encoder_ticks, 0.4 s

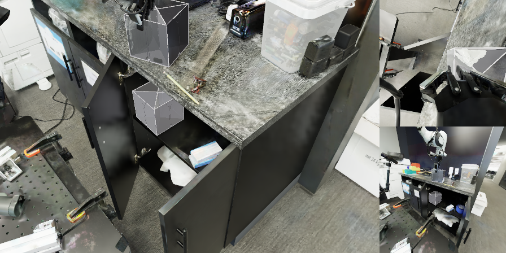R joints 22 42 -13 -73 20 114 68, 717 202 513, -3 18 -98, 90 44 5, 24. Camera 261 -601 1028, 43 53 -73, 78 -62 0
2295,2522,1899,1213,2273,3344,2819,24

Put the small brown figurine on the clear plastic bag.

2294,2454,1893,1182,2244,3341,2720,44
